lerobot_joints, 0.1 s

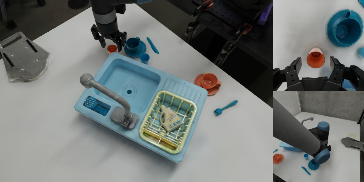R joints -219 -51 109 -148 -90 111, 536 -257 68, 0 0 -100, -50 87 0, 61. Camera 795 203 685, -29 -34 -89, -74 67 -2
{"j1.pos": -218.8, "j2.pos": -50.7, "j3.pos": 108.5, "j4.pos": -147.9, "j5.pos": -90.0, "j6.pos": 111.2, "grip.pos": 72}

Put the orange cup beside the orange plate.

{"j1.pos": -218.8, "j2.pos": -50.3, "j3.pos": 108.5, "j4.pos": -148.2, "j5.pos": -90.0, "j6.pos": 111.2, "grip.pos": 72}
